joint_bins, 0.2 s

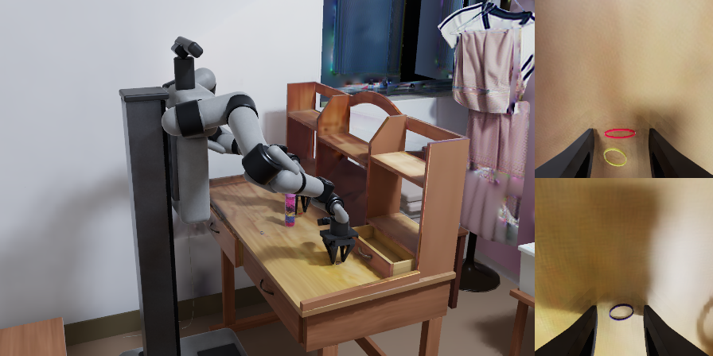R joints -11 74 -36 -120 -22 29 -61, 353 -313 14, 0 0 -100, 100 -2 0, 32. L joints -16 33 -47 -112 -47 54 -77, 410 70 14, 1 -13 -99, -100 -7 -1, 37. Camera -432 -1626 831, 36 87 -34, 92 -39 0

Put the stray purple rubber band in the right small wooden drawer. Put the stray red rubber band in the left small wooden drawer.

128 127 128 129 127 127 128 90 128 127 128 129 128 128 129 103
